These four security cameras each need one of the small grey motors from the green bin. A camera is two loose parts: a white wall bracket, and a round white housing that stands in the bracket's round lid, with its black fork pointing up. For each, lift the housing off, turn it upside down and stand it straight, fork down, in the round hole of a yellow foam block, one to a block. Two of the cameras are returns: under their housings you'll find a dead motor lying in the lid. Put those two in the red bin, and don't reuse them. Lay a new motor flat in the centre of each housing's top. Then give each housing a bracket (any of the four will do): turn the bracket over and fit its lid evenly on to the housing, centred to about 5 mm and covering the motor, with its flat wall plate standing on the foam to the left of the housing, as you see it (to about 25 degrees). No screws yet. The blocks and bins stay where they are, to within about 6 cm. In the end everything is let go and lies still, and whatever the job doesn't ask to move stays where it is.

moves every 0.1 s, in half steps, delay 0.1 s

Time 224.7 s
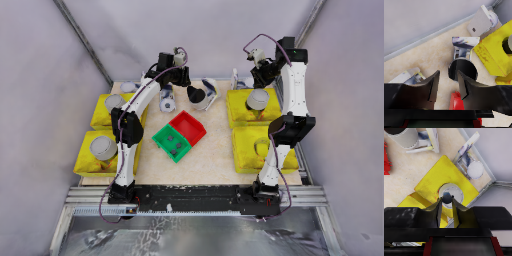C561 R575656395468582548572488568025 L486669418555554564582481446046

R548552513497518499490 L510500503
R526552517499510498490 L507502501
R514532520503506497490 L504496500
R513514523507506495490 L502490499
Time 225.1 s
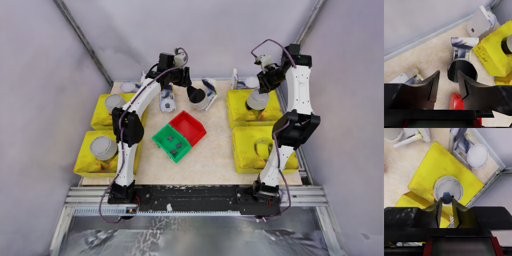C561 R581664395470584545578494562025 L487670418556554563581480445046

R513502521509506494490 L500486500
R512502514507504495490 L500486500
R511504511504504494490 L498488501
R511502511504504494490 L498488501
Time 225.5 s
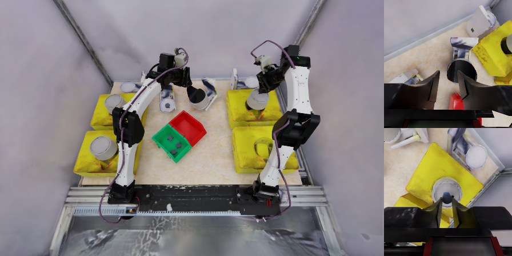C561 R582665396471583547578493562025 L487670418556554563581480445046

R510502509502504495490 L497494499
R507502506 L499494498
R505500502 L497496499
L497496499
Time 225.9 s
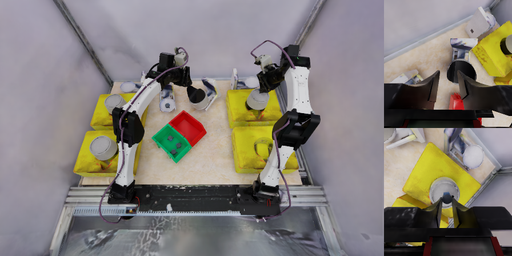C561 R583665397473583549579490560025 L487669419556553563581480445046

L497496499
L497496499
L497496499
L497496499
L499496498
L497496499
L499496498
L499496498
L497496499
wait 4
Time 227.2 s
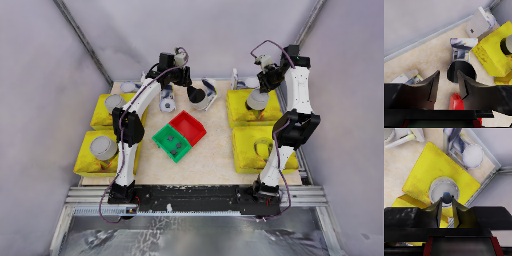C561 R583665397474583548579490560025 L487669419556553563581480445046

hold
hold
R498504501
R498504501
hold
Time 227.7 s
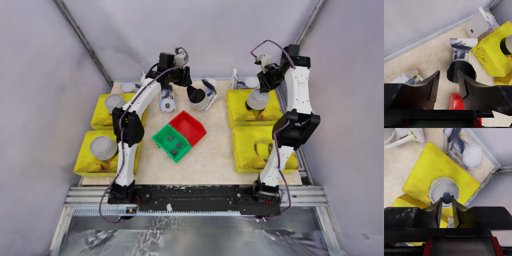C561 R583665397474583549579490560025 L487669419556553563581480445046

R498504501
R498504501
L500504500
R498504501 L500504500
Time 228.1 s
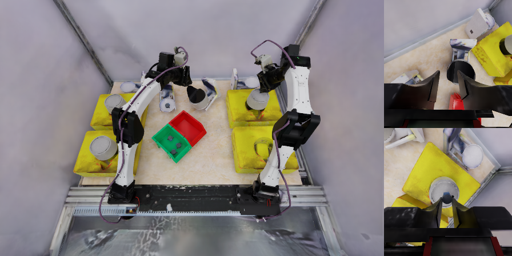C561 R583665397474583549579490560025 L487668418556553564581480445046

R499494498504500500490 L489494500510512494500
R498486494509500501490 L479482502523524487500
R498494494509500501490 L486490501524528484500
R497496493510500503490 L494490513526524485500
R497496499512500502490 L516518517519516488500
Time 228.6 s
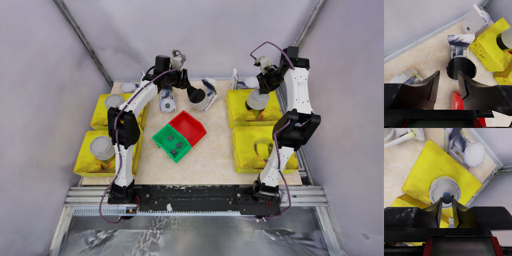C561 R583667396474584548579490560025 L485670417563549561576479438046

R499500503512500502490 L538556509510512494500
R500500504509500501490 L543568504503508497500
R500496504509500501490 L543574504501506497500
R501502502505500502490 L540576508
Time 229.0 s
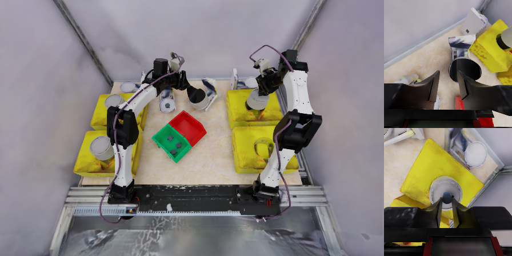C561 R583669396474583549579489560025 L486672418566543561573480435046

R499512498499500503490 L532590509
R499508496 L523594510
R499504498 L519590510492500501500
R499504498 L517578506491500499500
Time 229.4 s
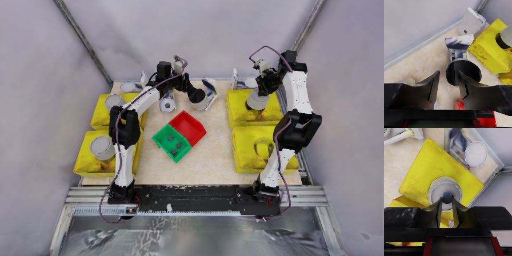C561 R583670397474583549579489560025 L490676418568541561572481433046

R499504498 L518564502493502499500
R499504498 L515560500493502499500
R499504498 L515558500491502499500
R499504498 L515556500491502499500
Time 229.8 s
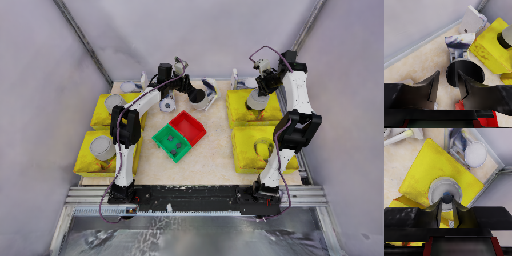C561 R583670397474583549579489560025 L490678418568540561571481433046

R499504498 L513556499491502499500
R501504497 L513556499491502499500
L514556499492502501500
L513556499492502501500
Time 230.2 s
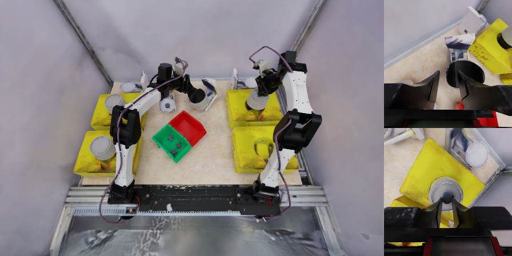C561 R582671396473583549579491560025 L490678418568540561571481433046

L509544496492502501500
L503522497
hold
L499486503
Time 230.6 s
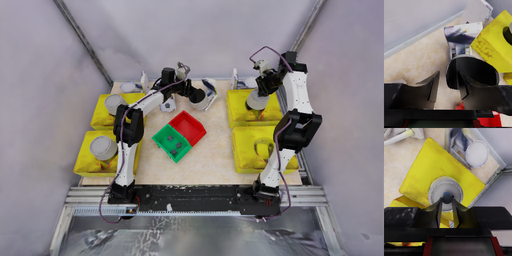C561 R583671396473583549579491560025 L492687418568544558571478433046

L499486503
L497486503
L497486503
L497488503
L497488503
L499488503
L500488500
L500488500
L498488501
L499488503
L500488500
L500488500
L500488500
L498490501
R499498498500500500516 L500490500502500499460
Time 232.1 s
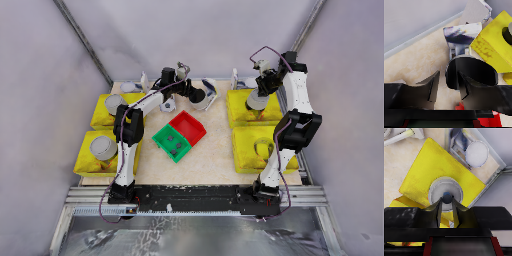C561 R583671396473583549579491560025 L492686418569543558571478433046

R500498500500500500516 L500490500502500499460
R500498500500500500515 L500490500502500499468
L499496503503500501484
L497498503501500502484
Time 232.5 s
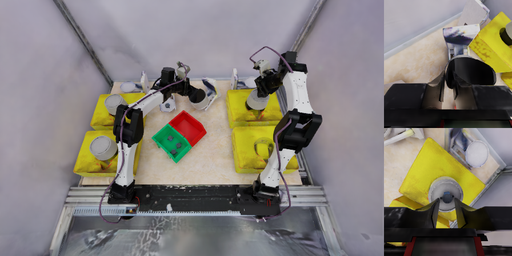C561 R583671396473583549579491560040 L493685417570543558570477432017

L497496503501500502484
L497496503
hold
hold
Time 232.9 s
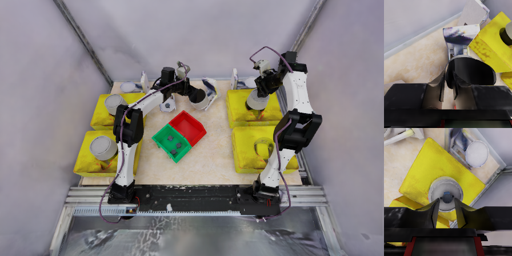C561 R583671396473583549579491560040 L493685417570543558570477433017

R497462493510500498500
R497428486518500497500
R488388475521504504494 L496460501506500500490
R478368468520510513494 L492422501507500497490
